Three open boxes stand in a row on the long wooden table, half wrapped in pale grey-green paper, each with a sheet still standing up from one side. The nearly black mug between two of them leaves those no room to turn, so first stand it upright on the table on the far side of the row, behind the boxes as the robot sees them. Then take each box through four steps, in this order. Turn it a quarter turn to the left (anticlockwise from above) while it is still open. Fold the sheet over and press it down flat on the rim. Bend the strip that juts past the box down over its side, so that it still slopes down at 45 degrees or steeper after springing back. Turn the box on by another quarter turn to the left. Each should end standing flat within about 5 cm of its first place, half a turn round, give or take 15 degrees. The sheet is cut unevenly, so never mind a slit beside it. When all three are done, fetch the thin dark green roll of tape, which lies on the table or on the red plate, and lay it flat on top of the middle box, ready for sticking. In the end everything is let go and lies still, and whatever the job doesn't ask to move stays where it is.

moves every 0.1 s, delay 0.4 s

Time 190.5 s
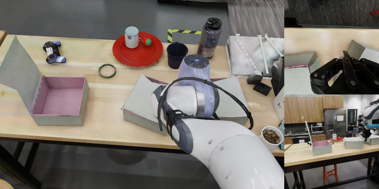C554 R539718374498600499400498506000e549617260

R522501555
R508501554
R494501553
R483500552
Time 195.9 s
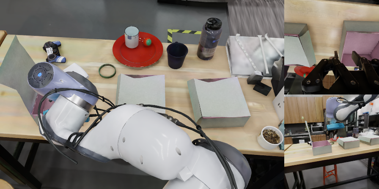C554 R443701386503591541400504499042e528620281

R504502497501502503500
R504502497501502503500
R504501497
R503501498
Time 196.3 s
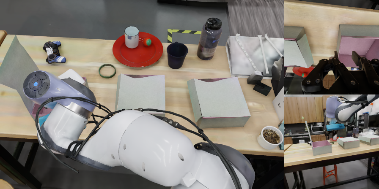C554 R441701383502591542400503499042e529619279

R502500499
hold
hold
hold
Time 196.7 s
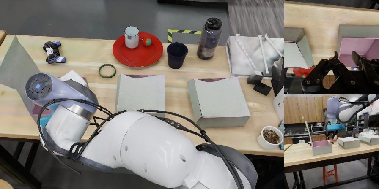C554 R441701382500590543400501500042e530619278

hold
hold
hold
hold
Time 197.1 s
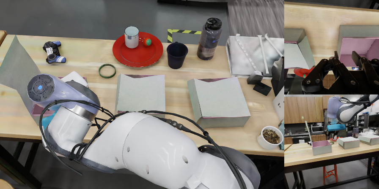C554 R442701382500590543400500501042e531618278

hold
hold
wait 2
R499513508
R500526514
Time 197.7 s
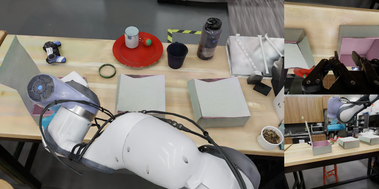C554 R442701382500590543400500500042e531618278

R499537519
R499543521
R499540519
R499534517
R499527515
R500522513
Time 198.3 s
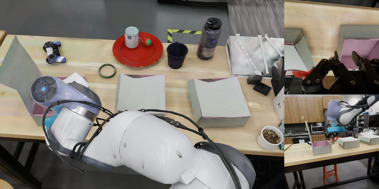C554 R442705384500590543400500500042e529619280

R500513510500501500460
R500506507500501500460
R499500505501501500460
R499496505501501501470
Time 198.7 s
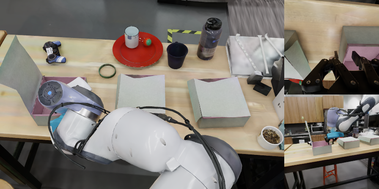C554 R442718389500590543400501500042e525621285

R499495504501501501479
R499495504500501501489
R500492503
R500489503
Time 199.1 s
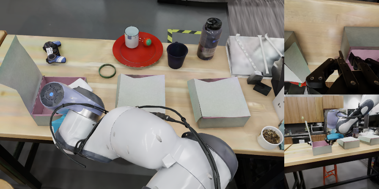C554 R442720390501590543400501500021e523622287

R505487511500493500500
R511486519500484500496
R516487525500477501496
R519490528499474501496
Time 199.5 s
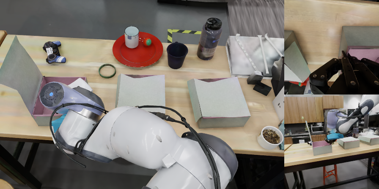C554 R442720391500590543400501500004e523622287

R518493527499473501496
R515494525500472501496
R510495524500471501496
R506496525500471501496
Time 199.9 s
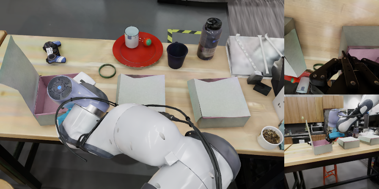C554 R444718396495590543401501485004e525622288

R502498526500471501496
R497498529501471501496
R493497531501471501496
R490497531500471501496
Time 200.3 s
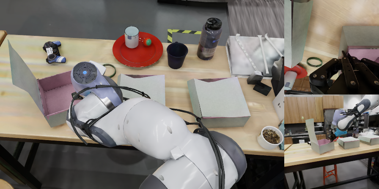C554 R449717404485590540407501462004e526622289

R488497530499471501496
R485497529499470502496
R482496529499470502496
R481496528499470503496
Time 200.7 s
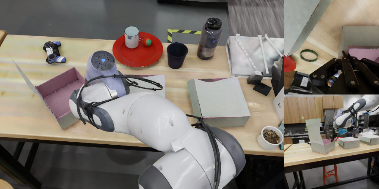C554 R452717411474590535421501438004e526623293

R478496527498470503496
R476496526498470503496
R474495525498470504496
R473495524498472504496
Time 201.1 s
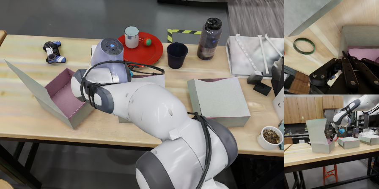C554 R451717418467591526442502419004e525627300

R477495519499479505496
R478495517499481505496
R480496513498483505496
R482496510498483505496
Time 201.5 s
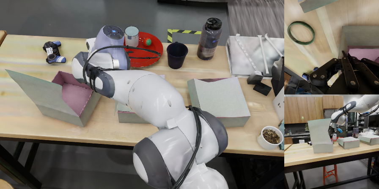C554 R447718425463592514470502405004e523634311

R484496510498485504496
R488496509499488504496
R491498507499492504496
R494500505499494504496
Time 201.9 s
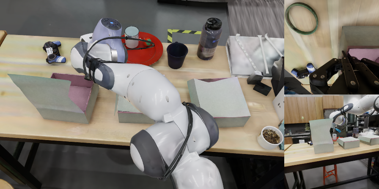C554 R442718428460592506487501401004e522640318

R496502503499496503496
R497501502499496503496
R497499501499497503496
R497498501499497503496
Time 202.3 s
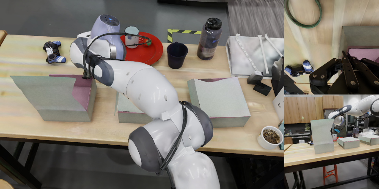C554 R440719430459591502496501400004e520645322

R497497500499497503496
R497497500499497503496
R497497500499497503496
R497497501499497503496
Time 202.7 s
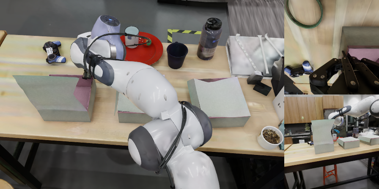C554 R439720431459591502497501400004e520646323

R498497501
R498498500
R498498500
R498498499
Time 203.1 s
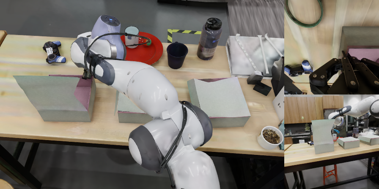C554 R439720431458591501498501400004e521646323

R498498498
R499498498
hold
hold
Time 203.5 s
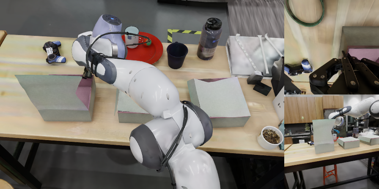C554 R439720431457590500500500400004e521647324

hold
hold
hold
hold
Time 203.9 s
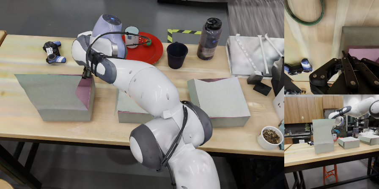C554 R438720431456590500500500400004e521647324

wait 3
R501499499500500499520
R501499499500500499520
R501500499500501499519
R501501500500501499510
R501503500
R501504500
R501504500
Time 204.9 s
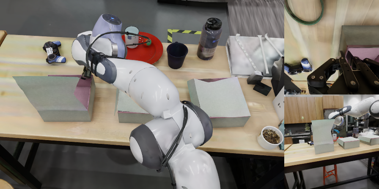C554 R438719431456590500500500400014e521647324

R501503500
R501503500
R501502501
hold
hold
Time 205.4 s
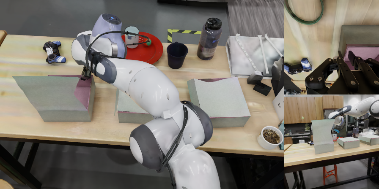C554 R438719431456590500500500400024e521647324

R500478500500503499500
R500457499499505499500
R501440493496511497475
R502431487494517495475
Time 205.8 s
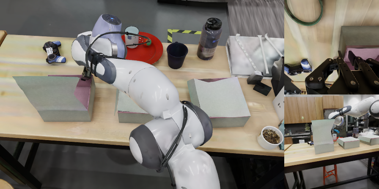C554 R439719431457590500500499400024e521647324

R503432479492521494478
R503436474492523493488
R504440471492523493500
R505443469492524494500
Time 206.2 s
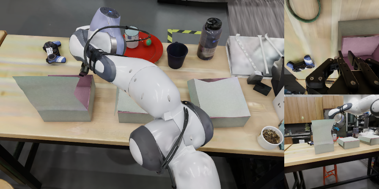C554 R438712430457590500494497400022e521645323

R506444467492525494500
R507444466493525494500
R506445464493525494500
R504446463494525494500
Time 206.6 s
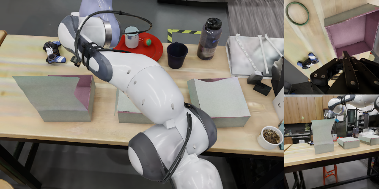C554 R438691423462592502471490405000e521639316

R502448461494525494500
R501450460495525494500
R498454458495526494500
R495458456495526494500
